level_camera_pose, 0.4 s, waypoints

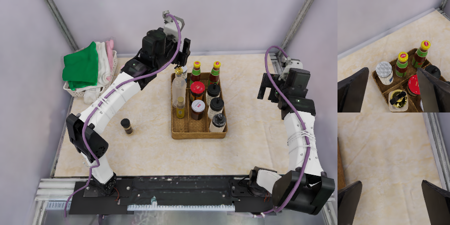R 394 726 500, 17 59 79, 98 0 -21, 87. L 19 588 618, 52 23 82, 84 1 -54, 73. Camera 952, -3 87 50, 100 4 0
R598681375517559579598500479087 L505647404552523582584501446073

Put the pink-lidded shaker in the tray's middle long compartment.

R599681375517559579598500479088 L479654418515531594599500485073
